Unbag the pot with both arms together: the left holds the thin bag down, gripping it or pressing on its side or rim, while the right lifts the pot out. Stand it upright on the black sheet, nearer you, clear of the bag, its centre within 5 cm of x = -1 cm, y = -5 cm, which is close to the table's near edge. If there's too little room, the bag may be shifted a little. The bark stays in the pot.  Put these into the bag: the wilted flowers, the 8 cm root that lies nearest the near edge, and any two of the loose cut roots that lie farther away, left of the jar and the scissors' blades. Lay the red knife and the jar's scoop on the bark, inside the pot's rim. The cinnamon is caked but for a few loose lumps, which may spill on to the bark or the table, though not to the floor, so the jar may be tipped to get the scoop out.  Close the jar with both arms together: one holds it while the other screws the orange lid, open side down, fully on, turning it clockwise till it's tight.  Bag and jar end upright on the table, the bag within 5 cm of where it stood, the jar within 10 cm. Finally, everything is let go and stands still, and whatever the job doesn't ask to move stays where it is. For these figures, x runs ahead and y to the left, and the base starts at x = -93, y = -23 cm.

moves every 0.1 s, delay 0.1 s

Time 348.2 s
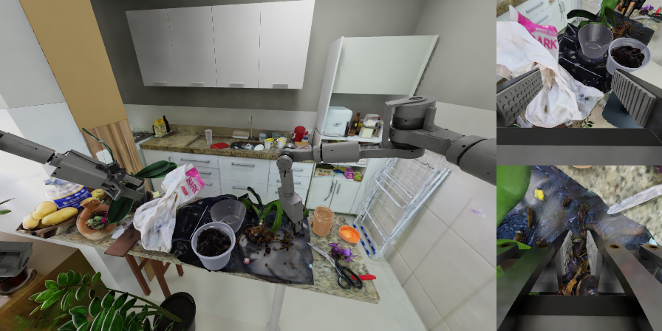C528 R552639371524597509533501405018e598533344 L419586366561571537551501414079e349591308 E500528

hold
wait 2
R509506502e507502501
R526517506e520507501
R530519506e523508501
R517510503e512504500
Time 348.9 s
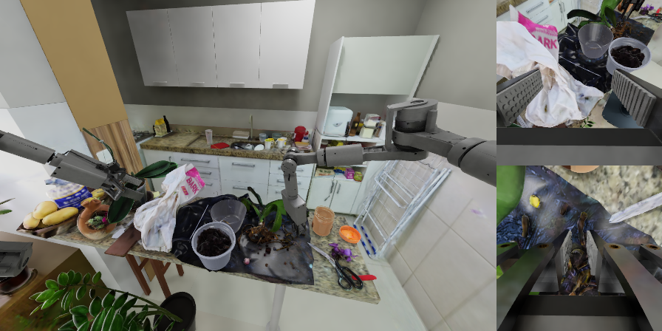C528 R558644373524597509532501405018e601535344 L419586366561571537551501414079e349591308 E500528

R504502500
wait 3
R500502500
R500503500
R500504500
R500504500
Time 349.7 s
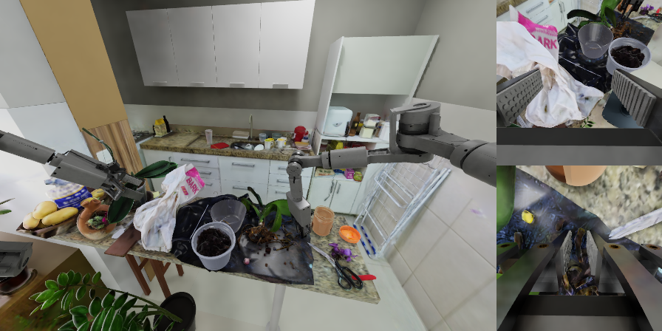C528 R561646374524597509532501405018e604536345 L419586366561571537551501414079e349591308 E500528

R500504500
R500504500
R500504500
R500500500
R500500500
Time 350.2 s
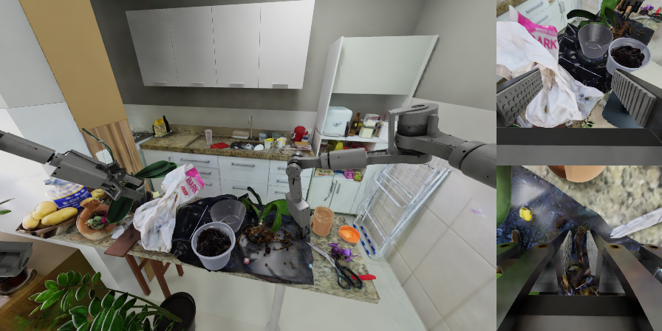C528 R561647373524597509533500405019e603537345 L419586366561571537551501414079e349591308 E500528

R500500500
hold
R500499499
R501498499
R501499500
R500499500
hold
R500499500500500500481
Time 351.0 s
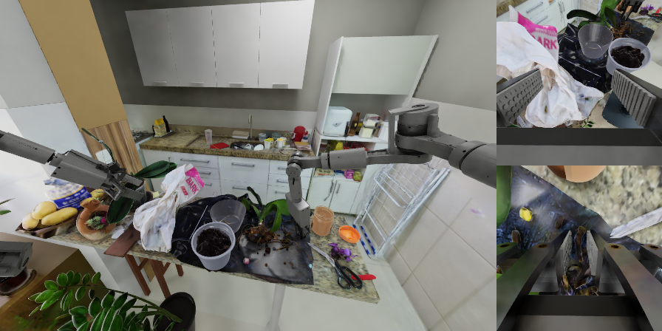C528 R561647373524597509532500405019e603537345 L419586366561571537551501414079e349591308 E500528

R500499501500500500481
R500500500500500500489
R500500500500500500489
R500499500500500500489
R500491500
R500484500
R500472501
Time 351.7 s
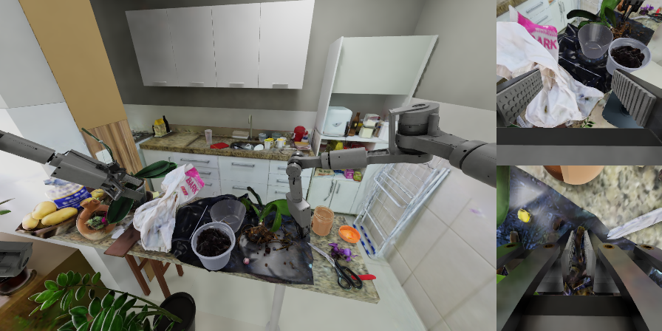C528 R561645373525597508532500405012e604535344 L419586366561571537551501414079e349591308 E500528

R500462501
R499458502
R499458502
R491455497
R484453493
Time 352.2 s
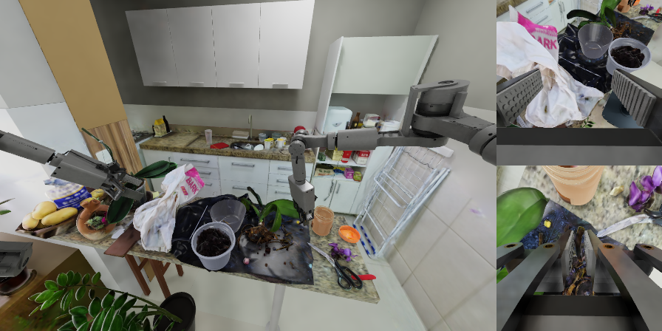C528 R561623373525596508531500405012e605524342 L419586366561571537551501414079e349591308 E500528

R488472495
R496492499
hold
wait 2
R497500502500498500490e498500500
R488501505501493501490e494500500
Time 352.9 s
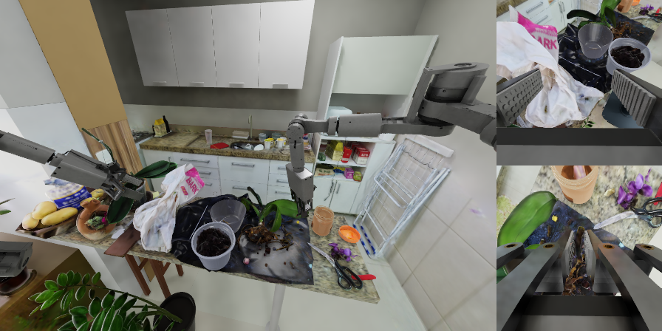C528 R557615371524597509533501405012e603519341 L419586366561571537551501414079e349591308 E500528

R476504509501487503490e490501500
R466505513502482504490e485501500
R457505516503477504490e481502500
R448504517504472505490e478502500
R442503517506470505490e476502499
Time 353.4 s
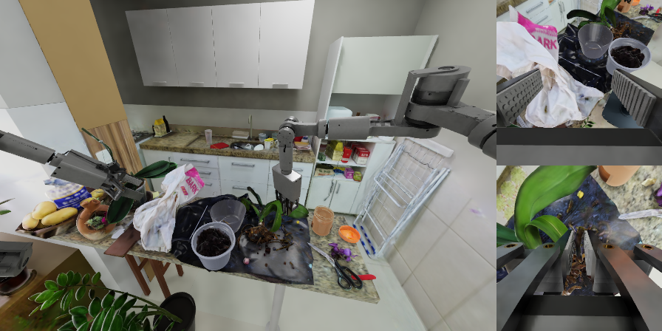C528 R537619379511597520566508425012e595520341 L419586366561571537551501414079e349591308 E500528

R440501516507468503490e474503498
R437500513508467502490e473504497
R436498511509468502490e474503496
R439496508509469502490e476502496
R444495505509471501490e478502496
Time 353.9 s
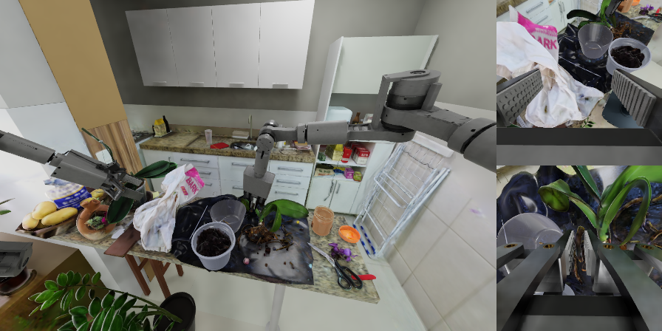C528 R504618386489593535596520478012e582522340 L419586366561571537551501414079e349591308 E500528

R451495502509475500490e480502496
R459495500508480500490e483502496
R470496499507485500490e488502497
R482497499504491500490e493501498
R493498499501497500490e497500499
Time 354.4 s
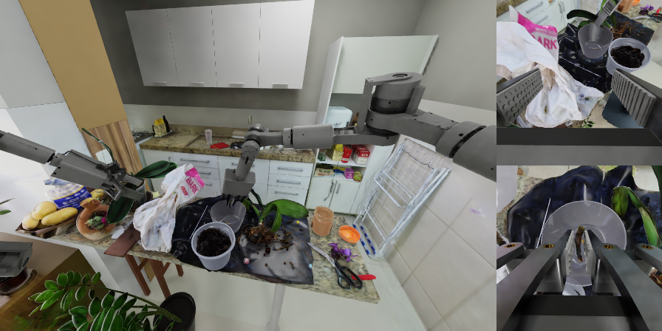C528 R486616386476588542597520514012e575523338 L419586366561571537551501414079e349591308 E500528

hold
hold
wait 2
R497526506e494517502
R494575512e484550504
R496587507e482557502
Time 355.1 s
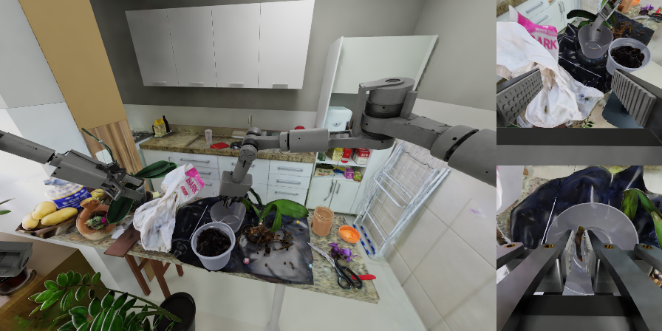C528 R483628390474587543597521514012e572528338 L419586366561571537551501414079e349591308 E500528

R499548498e491530500
R499511497
hold
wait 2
R500500500500500500514
R500500500500500500510
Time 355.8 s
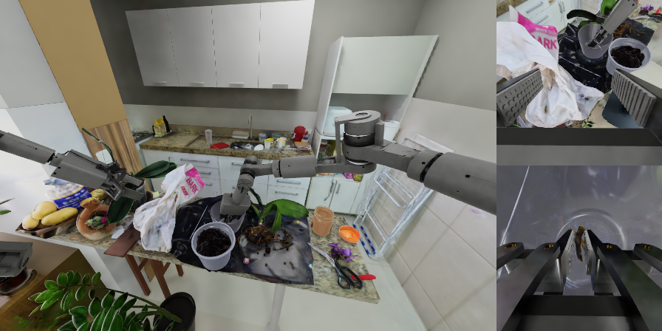C528 R483641389475588541597520514012e568540338 L419586366561571537551501414079e349591308 E500528

R500500500500500500509
hold
hold
hold
hold
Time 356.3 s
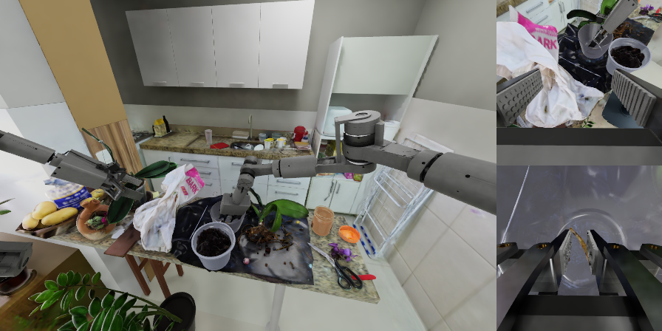C528 R483641389475588541597520514019e569539338 L419586366561571537551501414079e349591308 E500528

R504479494
R507459488
R511450489500498499500
R514452489499497499500
R522456491497492496500
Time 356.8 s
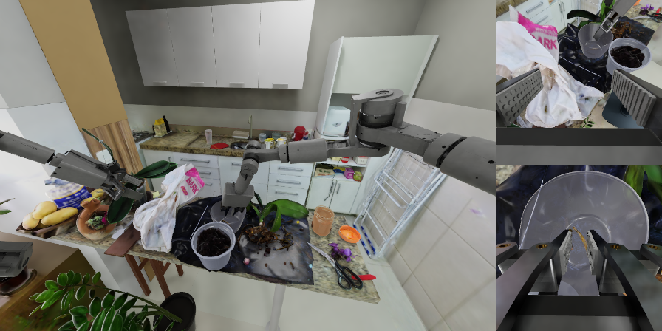C528 R487623384476588540597519516019e576527339 L419586366561571537551501414079e349591308 E500528

R530459492495487493500
R533461493495487493500
R533461493495487493500
R533462493494487493500
R533462494494487493500
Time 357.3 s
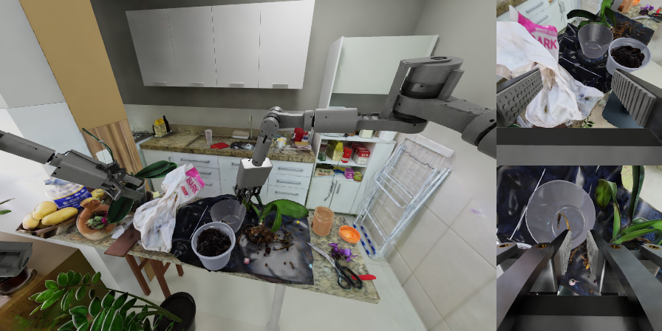C528 R503606379480595526592509538019e588516339 L419586366561571537551501414079e349591308 E500528

R519478497497493496500
R504492501
hold
hold
R510510499499498499500e507506503
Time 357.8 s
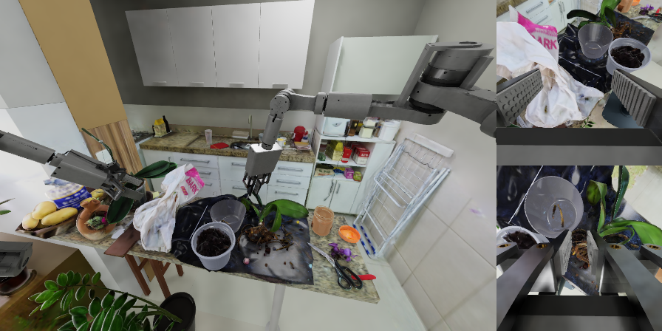C528 R509597379482596522589506545019e596515339 L419586366561571537551501414079e349591308 E500528

R537536496496492495500e525522510
R568564491493485490500e544541514
R589580483490481488500e556552512
R592580473489481489500e560553505
R581565471491484491500e553544498
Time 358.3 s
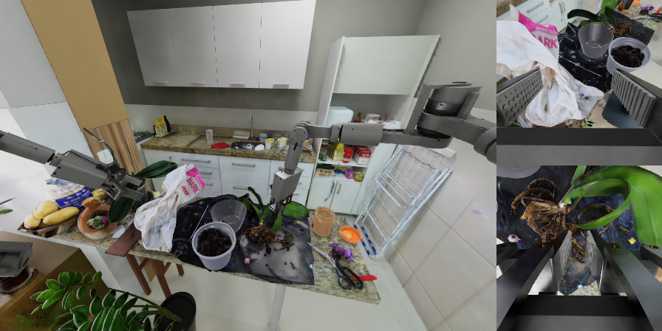C528 R538624373493599508575500566019e610528343 L419586366561571537551501414079e349591308 E500528

R553540478494489494500e534527496
R522516490497496498500e514511498
R504502498
hold
hold
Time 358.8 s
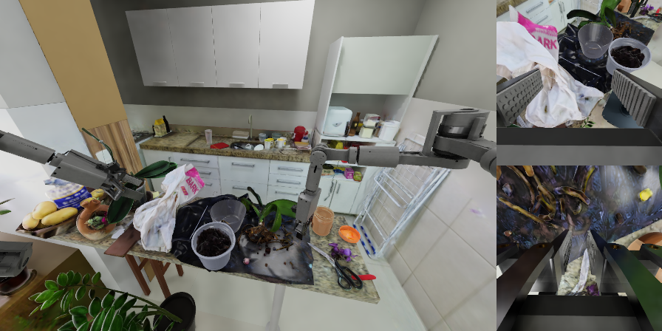C528 R558639366500600500567500575019e624540342 L419586366561571537551501414079e349591308 E500528

hold
R498509503e496505501
R495525507e490516503
R494528506e489518503
R497516501e494510502
R499503499
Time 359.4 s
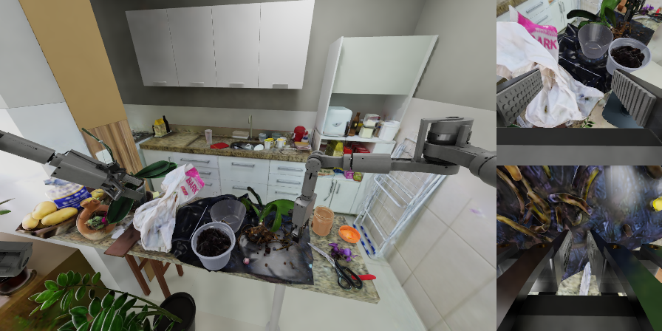C528 R556648368500600500566500575019e621544343 L419586366561571537551501414079e349591308 E500528

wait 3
R498500501
R497500502
R496500502
R500500500
R500500500
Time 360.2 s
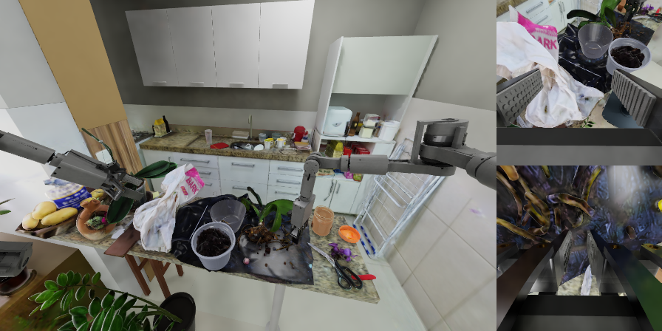C528 R555648369500600500566500575019e620545343 L419586366561571537551501414079e349591308 E500528

hold
hold
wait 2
R500499500500500500480
R500499500500500500480
R500500500500500500488
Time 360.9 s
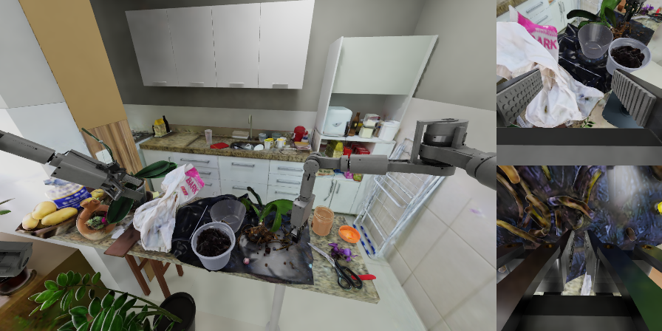C528 R555648369500600500566500575000e620544343 L419586366561571537551501414079e349591308 E500528

hold
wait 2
R500491500
R500483500
R499471501
R500462501
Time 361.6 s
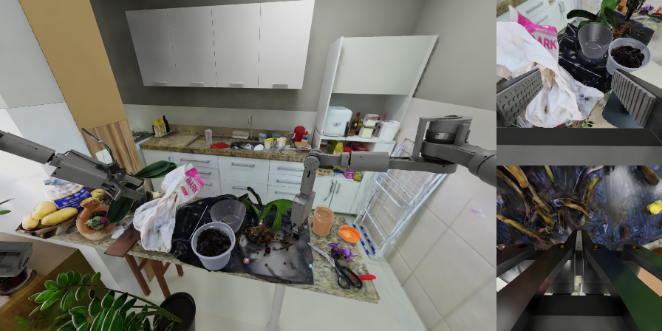C528 R555643369500600499566500575000e620542343 L419586366561571537551501414079e349591308 E500528

R499458502
R499458502
R491456497
R483453492
R487472495
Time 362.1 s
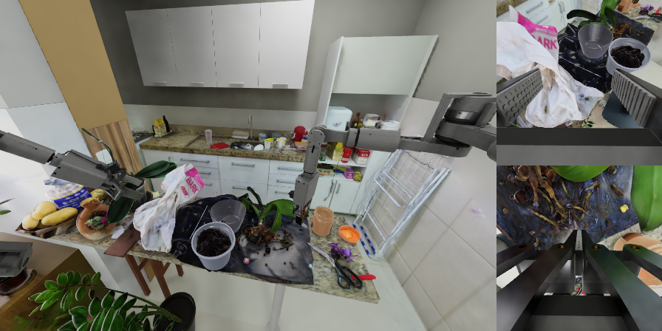C528 R553621368500600499566500575000e620531342 L419586366561571537551501414079e349591308 E500528

R496492499
hold
hold
hold
R501505501500500500520
R503511502500500500520
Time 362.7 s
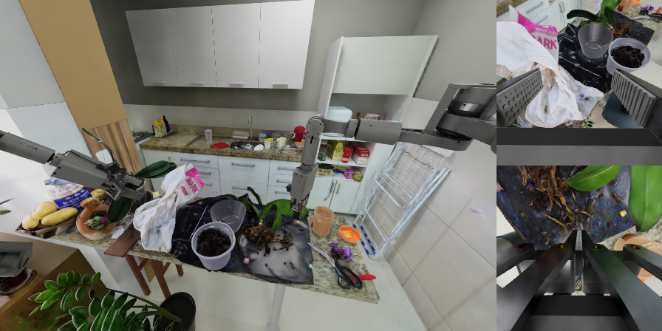C528 R550616367500600500566500575000e619528342 L419586366561571537551501414079e349591308 E500528

R504514501500500500519
R504514501500501500506
R504513501
R504513501
R504512501
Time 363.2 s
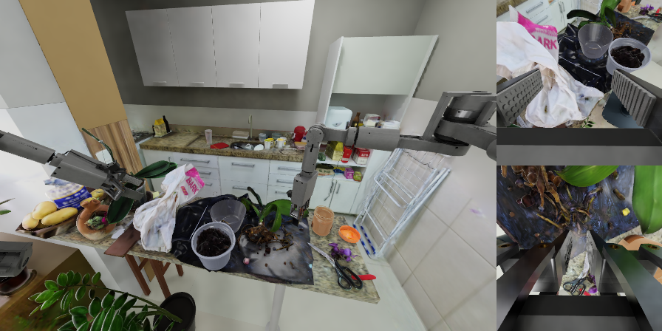C528 R552623368500600500566500575018e620531342 L419586366561571537551501414079e349591308 E500528

R504512501
R503513501
R503514500
R503514500
R503514501
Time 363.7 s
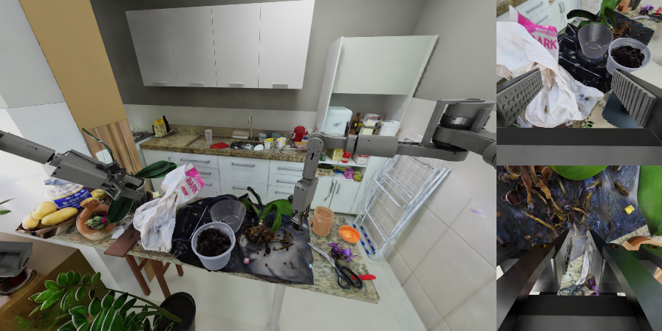C528 R554630369500600500567500574018e621534342 L419586366561571537551501414079e349591308 E500528

R503513501
R503511500
R502507500
R501507500
R500508500
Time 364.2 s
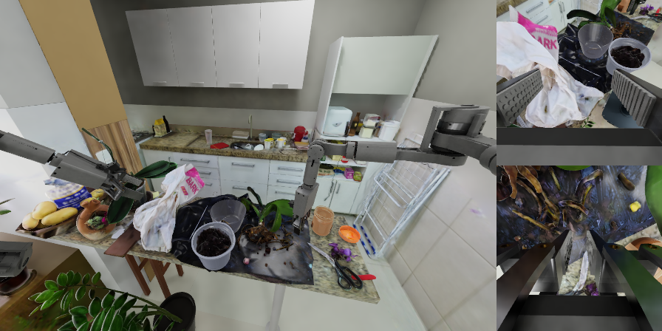C528 R555635369500600500567500575018e622538342 L419586366561571537551501414079e349591308 E500528

R500508499
R500507500
R500507500
R500506500
R500505500
